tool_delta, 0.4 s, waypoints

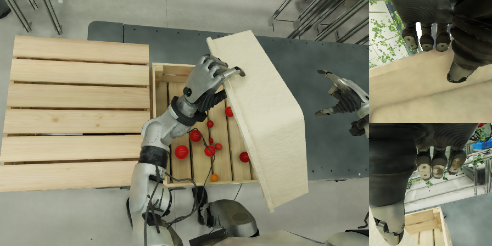R 489 547 245, -35 93 12, 1 13 -99, 93, tips -19 -53 135, -20 -170 125, 3 -89 86, 15 -87 85, 32 -94 83. L 212 432 217, 98 -11 18, -18 -89 43, 16, tips 0 84 132, 0 114 133, 9 87 86, 22 90 85, 37 96 78. Camera 1019, 21 94 26, 98 -22 0

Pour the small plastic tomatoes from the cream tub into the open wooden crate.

R500500500 L492521545542510509484t500500500i500500500
